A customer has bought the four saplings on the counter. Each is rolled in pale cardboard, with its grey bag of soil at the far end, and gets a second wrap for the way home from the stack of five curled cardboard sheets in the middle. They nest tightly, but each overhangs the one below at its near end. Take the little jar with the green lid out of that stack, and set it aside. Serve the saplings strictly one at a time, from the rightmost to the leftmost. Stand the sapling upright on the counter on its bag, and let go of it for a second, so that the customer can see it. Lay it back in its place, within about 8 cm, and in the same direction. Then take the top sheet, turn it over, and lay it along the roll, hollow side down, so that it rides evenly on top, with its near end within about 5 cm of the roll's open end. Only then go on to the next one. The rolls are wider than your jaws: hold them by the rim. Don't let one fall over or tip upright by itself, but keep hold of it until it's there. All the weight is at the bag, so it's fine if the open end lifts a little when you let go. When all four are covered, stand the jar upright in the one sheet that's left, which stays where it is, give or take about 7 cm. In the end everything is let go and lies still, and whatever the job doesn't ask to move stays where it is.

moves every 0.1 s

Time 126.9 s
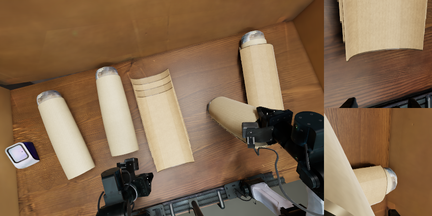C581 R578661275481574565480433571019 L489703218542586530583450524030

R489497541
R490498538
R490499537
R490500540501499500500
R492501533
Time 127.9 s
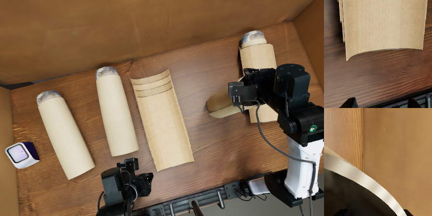C581 R570662305479571567480430568034 L489703218542586530583450524030

R498504511499500499505
R500501502499500499515
R501499499499500499513
R502487494504500500506
R504477490507500501500
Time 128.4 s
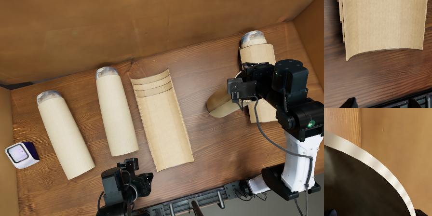C581 R570661307479571567480430568050 L489703218542586530583450524030

R505466484510500502500
R507457478513500503500
R506463482511500503500
R505476486507500502500
R503492494
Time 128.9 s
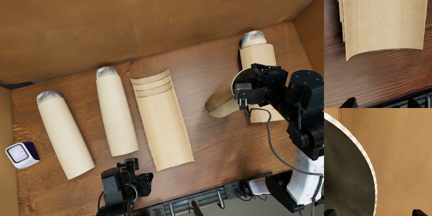C581 R571650302477562575482422560050 L489703218542586530583450524030

R501497498
R501498497
R501498497
R501498497
R501497497
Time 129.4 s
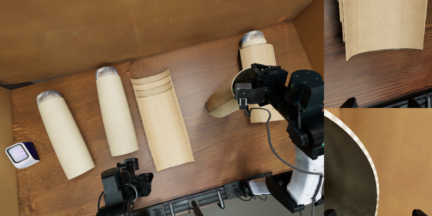C581 R571651302478563575482422560050 L489703218542586530583450524030

R500496497
R500497498
hold
hold
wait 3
R494506509
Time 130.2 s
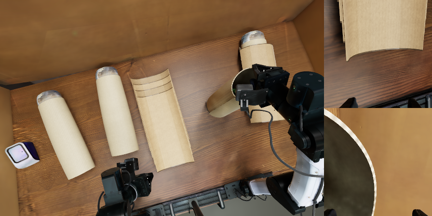C581 R571649301477561576483421559050 L489703218542586530583450524030

R487511518
R487523521496499498500
R488536522491500497500
R490544521488500496500
R492544518487501496500
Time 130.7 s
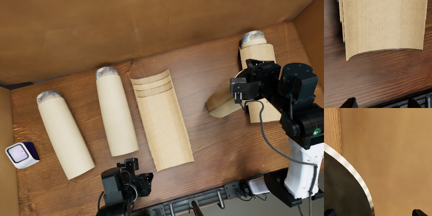C581 R569656307477564573481423562050 L489703218542586530583450524030

R496532505490501496500
R499521494494501497500
R502512482497500498500
R505502472
R509495461501501499477
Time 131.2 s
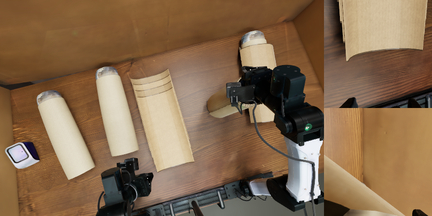C581 R569664305478571567480429568050 L489703218542586530583450524030

R511494458501501499477
R508499469499501499488
R506503476499501499486
R507505474498501499488
R509505467498501499489
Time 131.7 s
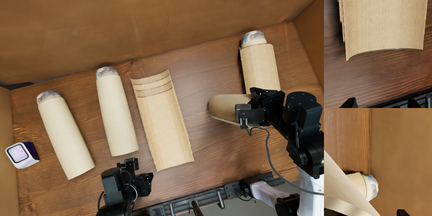C581 R575660287478569569480428566028 L489703218542586530583450524030

R509507467498501499485
R510508466498501499487
R510509467497501499489
R509511468497500499487
R509512468498500499489
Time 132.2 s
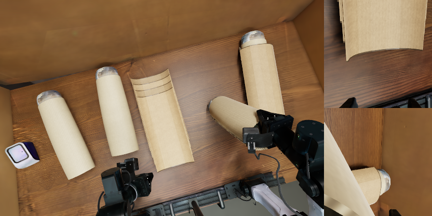C581 R579662270479570568479428567018 L489703218542586530583450524030

R509512468497500499491
R509513469497500499490
R510514468498500499492
R509514468498500500494
R509514469498500500489
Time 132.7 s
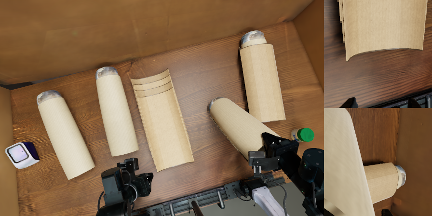C581 R584666255480571567479430568010 L489703218542586530583450524030

R509515469498500500490
R508513471500500500493
R504497483502499501494
R501483491502499501495
R499472497504499501495
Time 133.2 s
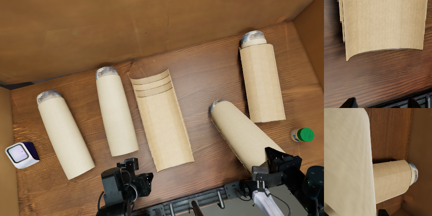C581 R588670243481573565479432570006 L489703218542586530583450524030

R498464500506499502495
R497458502508499503495
R497452502511499503495
R497457503512499504495
R497461503514499504495
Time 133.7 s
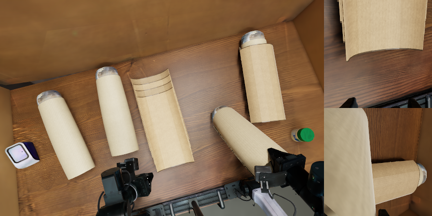C581 R588667243482578560478438575006 L489703218542586530583450524030

R497464503515499504495
R496464504515499504495
R496465504515499504495
R496465504515499504495
R497469503513499504495
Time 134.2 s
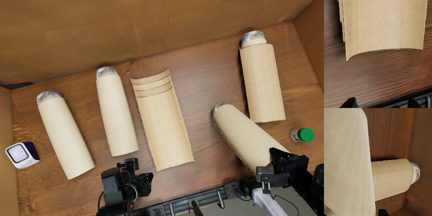C581 R588663243481575564479434572006 L489703218542586530583450524030

R498475502511499503495
R498484500507499502495
R498494498
R500499496
R501500497
R501500497
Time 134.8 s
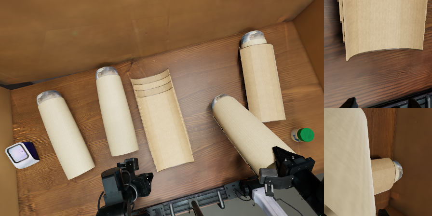C581 R587658244479569569480428566006 L489703218542586530583450524030

R501500498
hold
hold
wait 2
R497502515501500501495
R494503530503500502495
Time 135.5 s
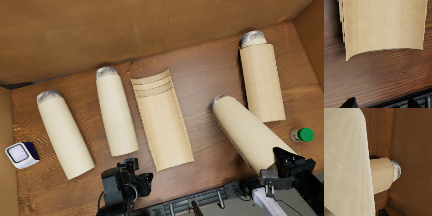C581 R587657245478568570480426565006 L489703218542586530583450524030

R493505535503500502494
R491510541502500502494
R491514543501501502494
R493518538499501502494
R492521539499501502494
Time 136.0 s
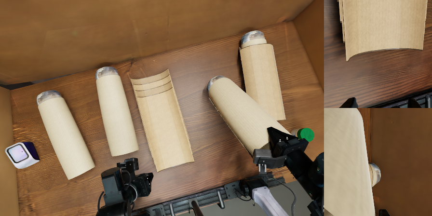C581 R584657260477561576482420558007 L489703218542586530583450524030

R492522540501502502494
R493519535501502502494
R493521535503502502494
R493524535504502502494
R495522529503503502494
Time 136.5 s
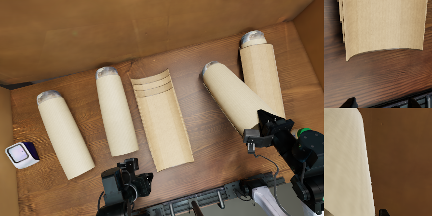C581 R580664274475555580484416553007 L489703218542586530583450524030

R496525527504503502494
R496530528505503502494
R498525522504503501494
R499523518504503501494
R499525519506503502494
